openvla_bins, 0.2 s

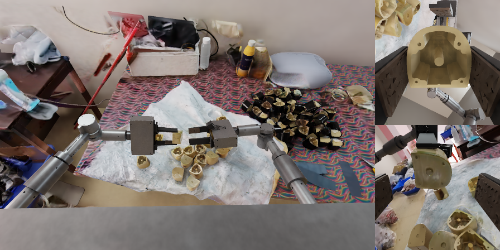R 18 43 712, -99 10 3, -2 -44 90, 78. L -53 46 700, 99 3 13, 9 -90 -42, 46. Base. Camera 758, 0 -59 -81

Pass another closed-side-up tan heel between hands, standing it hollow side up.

137 128 129 141 135 109 255 119 132 128 133 106 146 1 128 128 128
